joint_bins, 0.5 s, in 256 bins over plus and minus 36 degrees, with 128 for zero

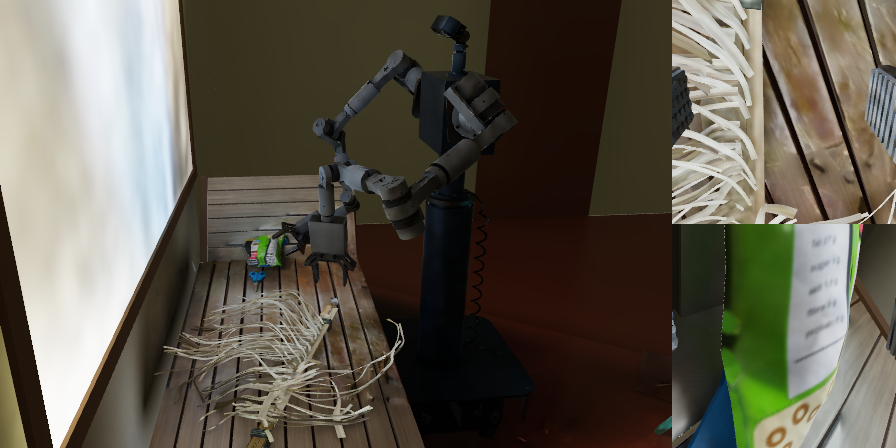R joints -49 84 -10 -72 -18 78 29, 510 -309 64, 86 -10 -50, 51 20 83, 81. L joints 38 56 -28 -104 -72 75 38, 371 297 199, -6 -16 -99, -94 34 0, 71. Camera 509 1777 909, -10 -93 -34, -99 10 0

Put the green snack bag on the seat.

128 130 131 145 127 113 130 254 128 128 128 128 128 128 128 222
